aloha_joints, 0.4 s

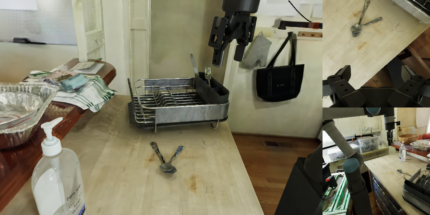R joints -207 -115 116 -92 -91 17, 342 -27 340, 2 -2 -100, -70 -72 0, 85. Camera 474 492 461, 4 -90 -44, -100 -6 4
[-3.611, -2.012, 2.023, -1.609, -1.583, 0.301, 1.00]

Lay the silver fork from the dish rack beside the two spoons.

[-3.893, -1.813, 2.040, -1.983, -1.645, 0.277, 1.00]
